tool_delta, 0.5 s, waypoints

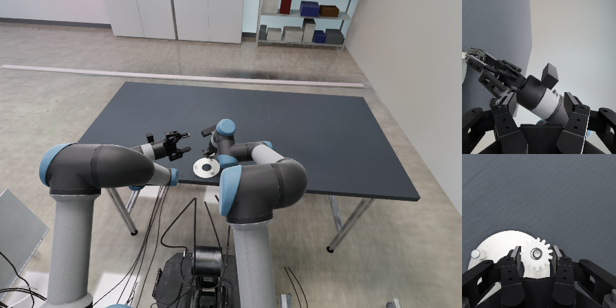R -73 883 867, -26 90 35, 81 0 59, 40. L -172 738 793, 87 8 49, -1 -98 17, 62. Camera 947, 2 71 70, 100 -3 0

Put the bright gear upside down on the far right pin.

R492500518500500500461 L500500500500500500501
